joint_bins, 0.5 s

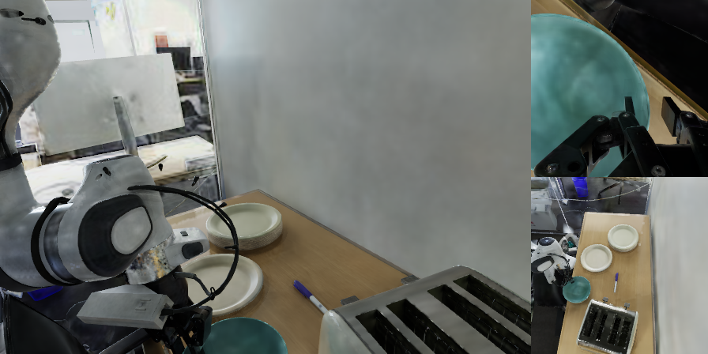R joints 19 23 -25 -152 -44 180 8, 409 -34 55, 10 -18 -98, -50 84 -20, 34. Camera 263 -455 525, 58 73 -36, 77 -64 -6

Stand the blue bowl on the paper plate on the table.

128 128 128 128 128 128 128 100
